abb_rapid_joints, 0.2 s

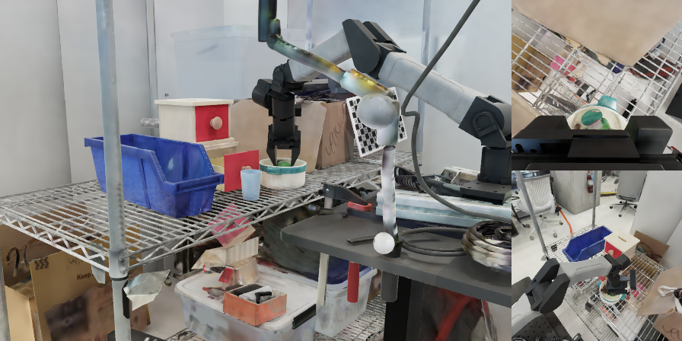R joints -5 155 133 -51 18 45, 546 -73 38, 25 -33 -91, -80 -60 0, 34. Camera -223 885 283, 66 -73 -20, -74 -67 0
MoveAbsJ [-5.4,154.5,132.5,-51.1,17.7,45.5], vmax, fine, tool0;
g_MoveTo 34.3;

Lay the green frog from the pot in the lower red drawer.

MoveAbsJ [-5.2,148.1,132.0,-55.3,17.7,45.2], vmax, fine, tool0;
g_MoveTo 9.9;
